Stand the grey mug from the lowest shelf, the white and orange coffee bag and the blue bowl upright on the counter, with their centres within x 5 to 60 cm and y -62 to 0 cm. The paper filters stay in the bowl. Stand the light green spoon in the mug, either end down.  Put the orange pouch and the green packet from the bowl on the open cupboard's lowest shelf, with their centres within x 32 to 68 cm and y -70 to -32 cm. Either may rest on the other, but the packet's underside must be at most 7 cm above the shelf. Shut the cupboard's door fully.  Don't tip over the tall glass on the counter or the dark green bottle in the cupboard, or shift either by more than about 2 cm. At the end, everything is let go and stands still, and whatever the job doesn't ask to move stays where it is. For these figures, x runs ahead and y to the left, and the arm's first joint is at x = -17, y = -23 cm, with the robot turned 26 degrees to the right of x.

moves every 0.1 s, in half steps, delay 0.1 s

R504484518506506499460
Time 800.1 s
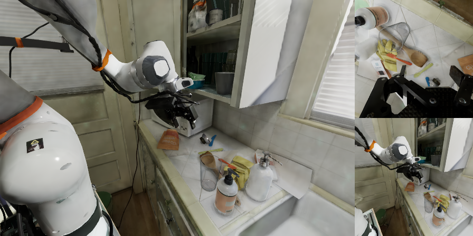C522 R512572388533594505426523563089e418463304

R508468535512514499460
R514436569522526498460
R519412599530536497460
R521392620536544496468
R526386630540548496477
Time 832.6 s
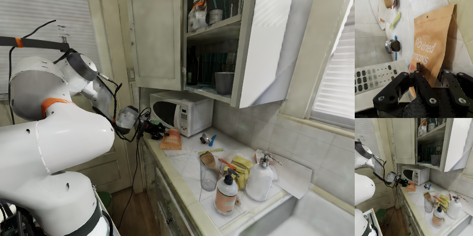C522 R487623464588546486454589508031e402517383

R494516499499500506473
R492524499497500508478
R490526499497500508481
R490526499497500508482
R490526499497500508482
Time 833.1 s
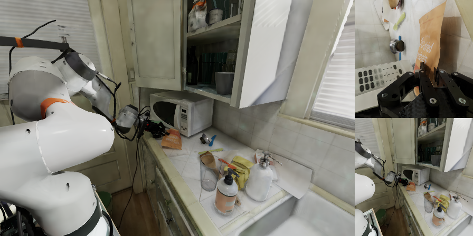C522 R488621464588545486456590509018e401517382

R490526499497500508482
R490526499497500508490
R490526499497500508490
R490526499497500508490
R490526499497500508490
R490518497496500498490
R490508497495500490490
R490498497492500481490
R490490497491500471490
R487482495490500467490
R483476494490500467490
R481460492493502469490
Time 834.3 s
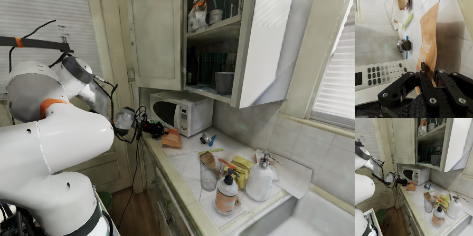C522 R486619463593533486468594506016e398521382

R479444490495502470490
R485434494495502474490
R489430495496502478490
R495448494496504484490e481504488
R501466494497504490490e487506493
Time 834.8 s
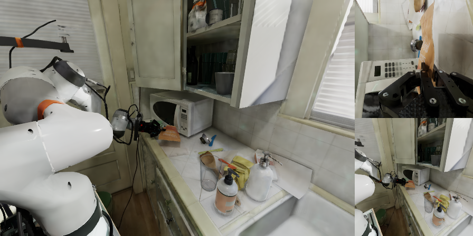C522 R483611462597518486482598503015e392525380

R503480492497504494490
R503490488496506496490
R503492488496506496490
R501492488496506498490
R501494490496506498490
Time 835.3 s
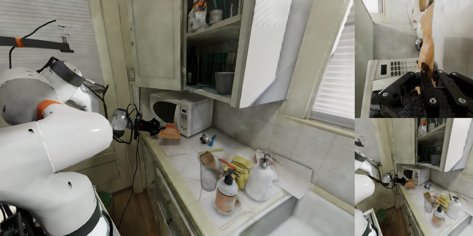C522 R483608463598515487485599503015e391525379

R499496494
hold
hold
R498502502
hold
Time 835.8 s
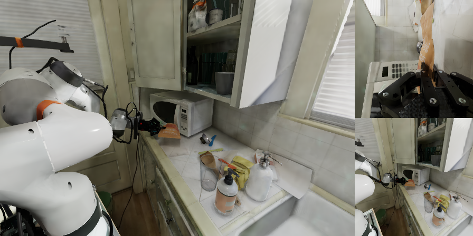C522 R483607461598514484486599502015e390525379

hold
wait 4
R504482481
R508464463498498498490
R514428426496496496490
R517402394494494497490
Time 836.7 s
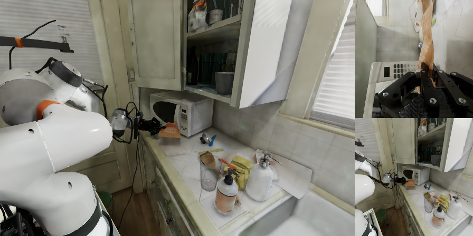C522 R484605460598512483488599502014e389524377

R516376371494490499490
R515372358496486502490e465336377
R513368362501480506490e478324356
R510368368505474510490
R506368391511466513490
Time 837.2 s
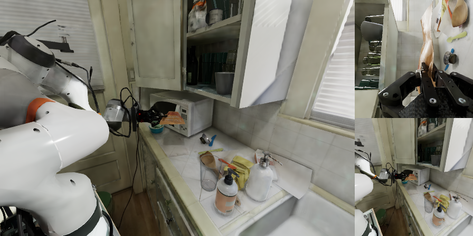C522 R488580446599503486497600499014e382509365

R502376409514460519490
R499392432517458522490e559344317
R496412448517456524490e559376323
R496418464519454524490
R498410478520450520490
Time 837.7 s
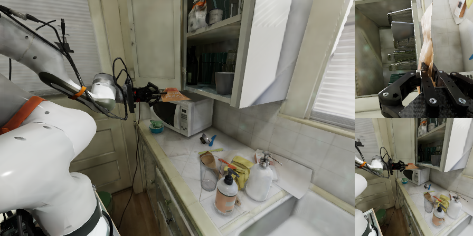C522 R489540434599502510497599512014e383482332

R531422507518454516490
R562436532516460514490
R603482557507472513490
R631520576500484514490
R647550597494490519490
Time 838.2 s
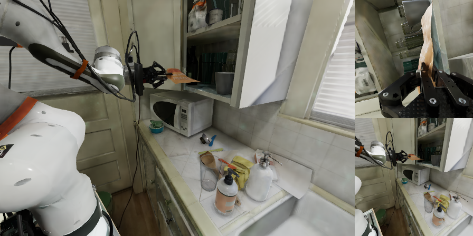C522 R499518438595504532488597523014e391475318

R655566614494492523490
R652570624495490525490
R627574613497490525490
R601552598503490524490
R578542584505490524490e634496546
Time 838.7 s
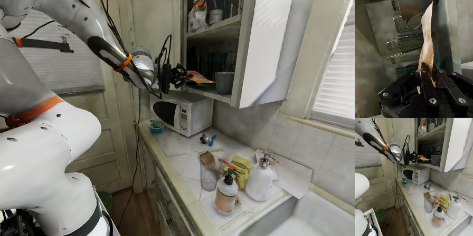C522 R526524453595509531485597517014e415468338

R565530575504490520490e552520567
R540534558501490512490
R515554543499490506490
R493560531496492504490
R484554524498494504490
